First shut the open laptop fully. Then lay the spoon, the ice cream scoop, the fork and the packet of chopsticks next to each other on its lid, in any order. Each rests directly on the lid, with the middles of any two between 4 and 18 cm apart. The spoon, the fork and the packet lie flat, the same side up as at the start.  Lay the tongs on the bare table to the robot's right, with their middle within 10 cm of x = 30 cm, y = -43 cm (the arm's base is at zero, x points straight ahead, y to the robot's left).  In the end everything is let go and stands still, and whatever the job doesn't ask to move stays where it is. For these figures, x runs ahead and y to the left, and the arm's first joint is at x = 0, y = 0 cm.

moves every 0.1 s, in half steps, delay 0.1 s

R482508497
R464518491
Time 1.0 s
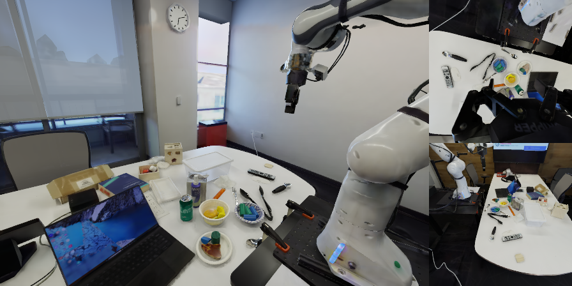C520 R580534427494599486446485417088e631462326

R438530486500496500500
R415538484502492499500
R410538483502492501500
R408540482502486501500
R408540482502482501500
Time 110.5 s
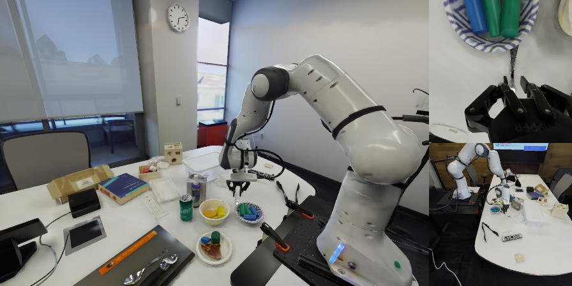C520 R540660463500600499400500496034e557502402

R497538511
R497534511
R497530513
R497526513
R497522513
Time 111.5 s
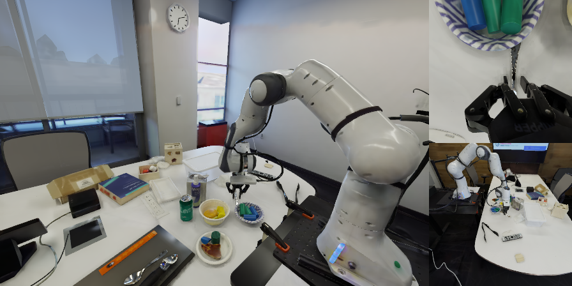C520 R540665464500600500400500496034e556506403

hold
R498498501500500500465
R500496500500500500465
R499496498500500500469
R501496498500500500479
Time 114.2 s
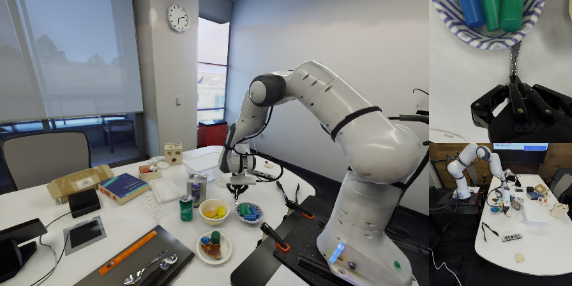C520 R539665465499600501400499496009e556505402

R439418534
R427396508
R424382480496502495491
R431388438496508495491
R445396405496512493491
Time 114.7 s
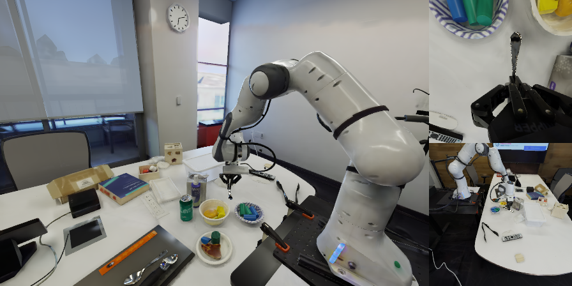C520 R527650467497600501400497495009e554498396

R464418394496516493491
R479436394496516493491
R487446402496518493491
R498462434498514492491
R495466437498516492491
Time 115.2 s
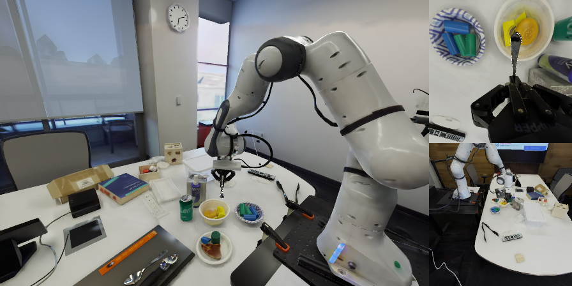C520 R516636450497600500400497503009e552486381

R490468434498516494491
R481468424498518494491
R486472442500514494491
R481474439501516496491
R478474436501516496491
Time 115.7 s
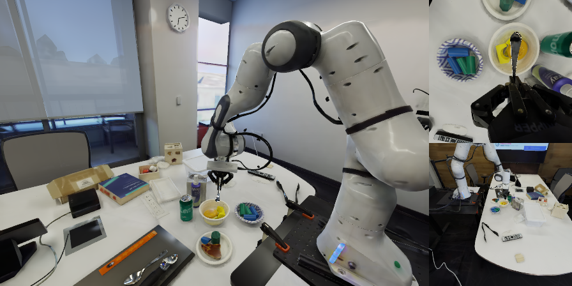C520 R512632435498600499401498512009e552480372

R472474429501518496491
R477478446501514496491
R472480445503516495491
R469482442503516495491
R464484435503518495491
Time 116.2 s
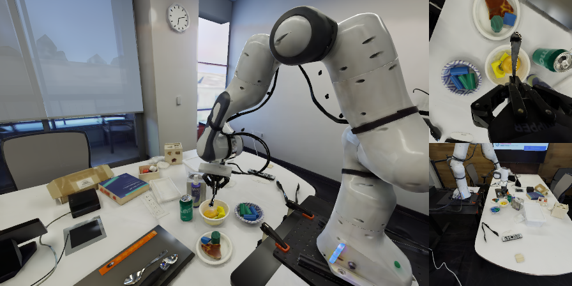C520 R506629423499600499402499521009e552477364

R472486450503514497491
R467488449503516497491
R463490448503518497491
R455492442503520497491
R463492456503514497491
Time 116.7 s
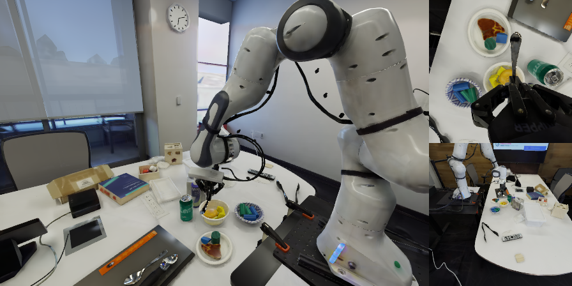C520 R499629410499600499405499530009e551476357

R456496454503514497491
R452500453503516497491
R442504448503520497491
R449504464503516497491
R440510465503516497491
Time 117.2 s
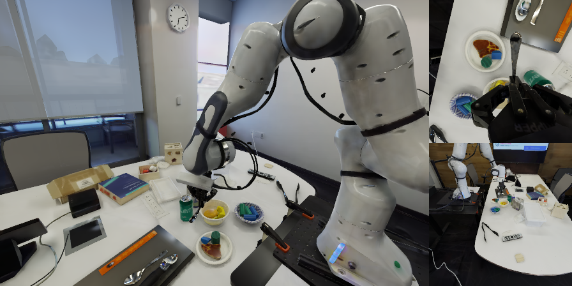C520 R491628397498600499407499537009e550476351

R434518464503518495491
R426526458501520496491
R438526469501516496491
R433532467501516496491
R426538464500518494491
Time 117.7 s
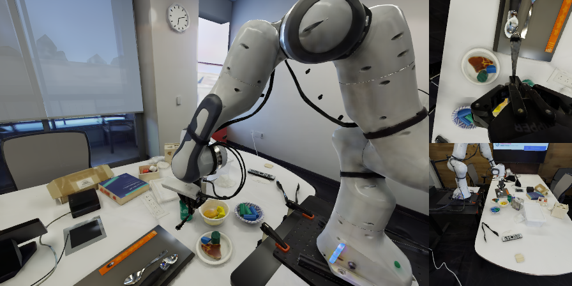C520 R482630389498600500411498545009e547479346

R416540457500520494491
R429536468501516496491
R424542467501516496491
R423546467501518496491
R413550464501518496491
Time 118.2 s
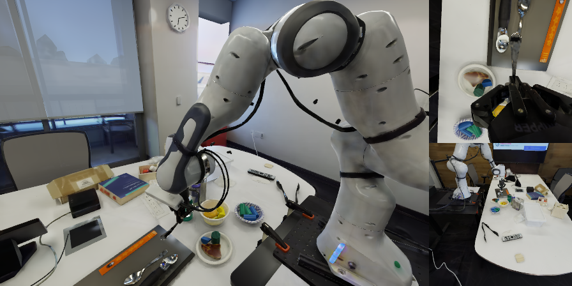C520 R471634381498600499415499552009e541485342

R426544473501514496491
R424550473501512496491
R420554474501510496491
R411560471501510496491
R427552477501508496491
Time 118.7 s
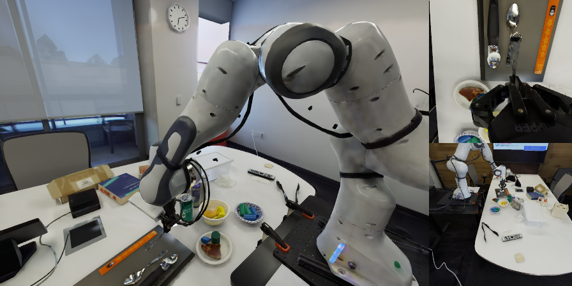C520 R461639375498600499418499557009e536492339

R425558477503506495491
R423566478503506495491
R417568477501504496491
R422572480501504496491
R432572486501504496491
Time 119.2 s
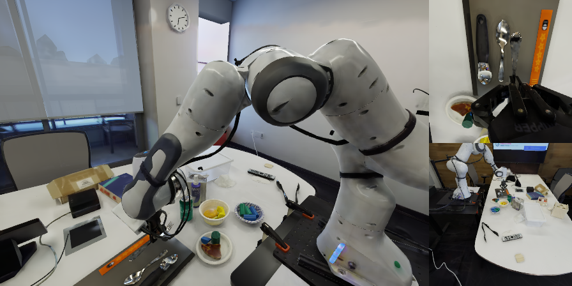C520 R449646370498600499418499558009e531503337

R442568491501504496491
R451560495
R460552497
R466546499
R473542499
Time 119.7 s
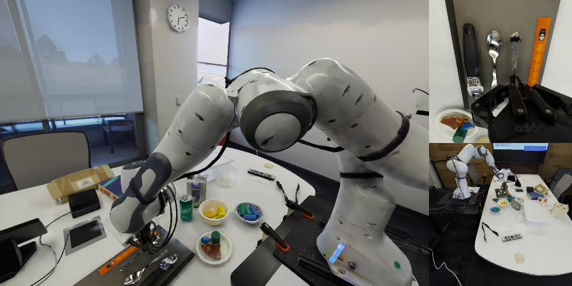C520 R442654368498600500419498558009e527513336

R477540498
R479538498
R482534497
R485534498
R487534497
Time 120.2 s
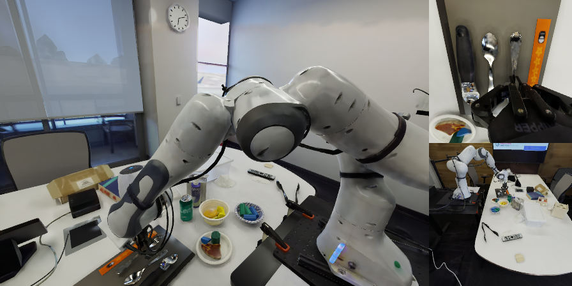C520 R439657368498600500419498558009e525518337

R489530499
R491526498
R491522498
R491520498
R491520498
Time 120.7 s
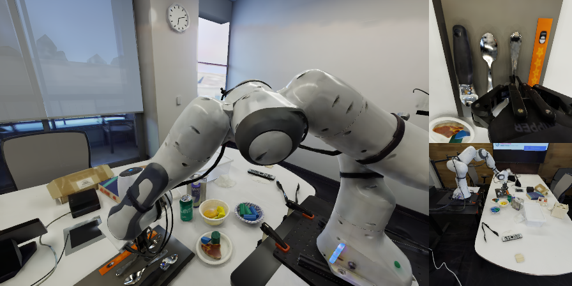C520 R439659368498600500419498558009e525519337

R493520498
R491518498499502496516
R492512500501500498516
R492504500502500499516
R496500501502500499506
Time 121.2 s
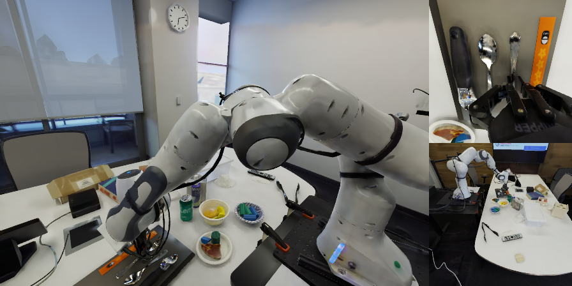C520 R438662368500600499420500560025e524522337

R499496502
R503496503
R503496503
R505496503
R505496503
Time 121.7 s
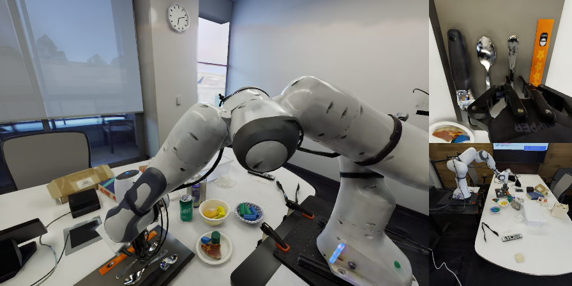C520 R438662368500600500420500559025e524523337

R504496501
R504496501
R504498501
R504498501
R504498499
R504498499
R504498499
R504498499
R504498499
R504496499
R501496498
R501496498
R499496498
R501496498
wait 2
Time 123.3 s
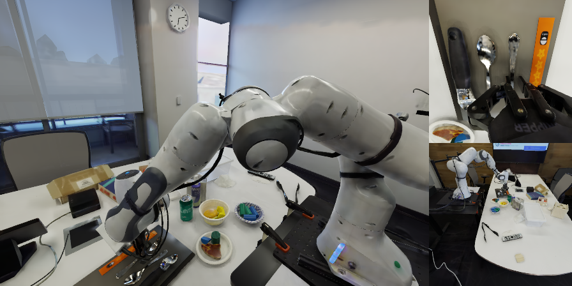C520 R438661368500600500420500559025e524522337

hold
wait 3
R498482501
R498462501
R498428501
R501400498
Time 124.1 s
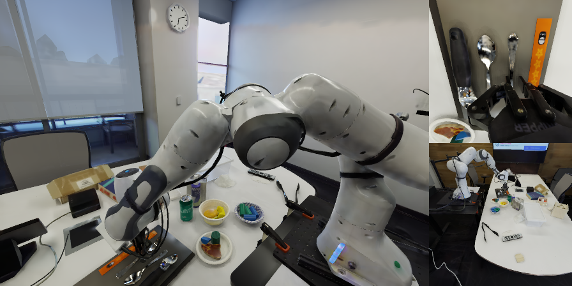C520 R438659368500600501420500559025e525520337

R505382496498500499540
R509374493498500499540
R513384494498500499540
R515398494497500497540
R515422494499500496540
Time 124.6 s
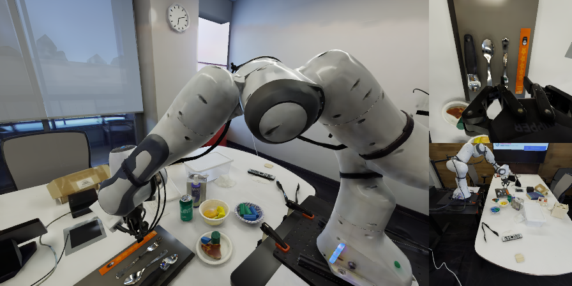C520 R437636369499600500419499559057e529506335

R513440494499500498531
R509466495499500498521
R507486496499500498511
R506496498
hold
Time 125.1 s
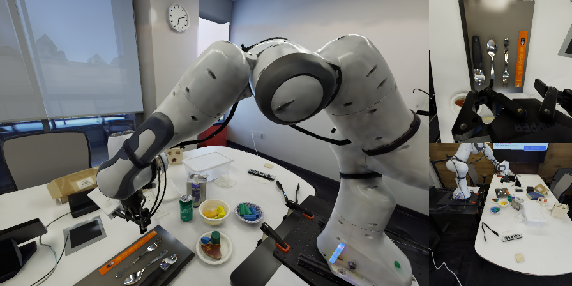C520 R438629368500600500419500559088e532500335

hold
hold
R496498499
R496498499
R496498499
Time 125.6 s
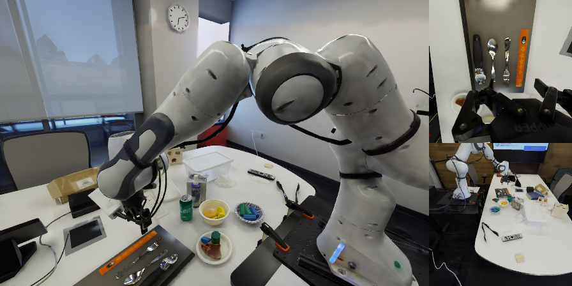C520 R439629368500600500419500559088e532499335

R496498499
R496498499
R496500499
R496500501
hold
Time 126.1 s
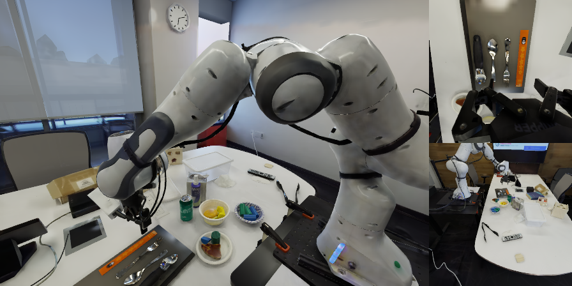C520 R438628368500600500419500559088e532499335

hold
hold
hold
hold
hold
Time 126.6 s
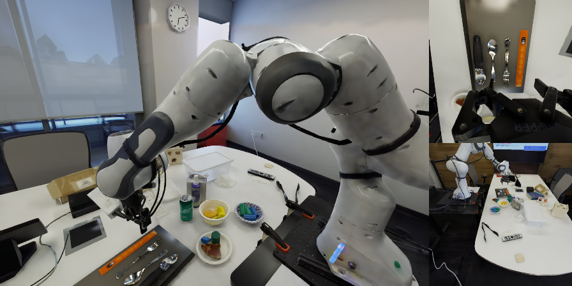C520 R438628368500600500419500559088e532499335

hold
hold
hold
hold
hold
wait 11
done
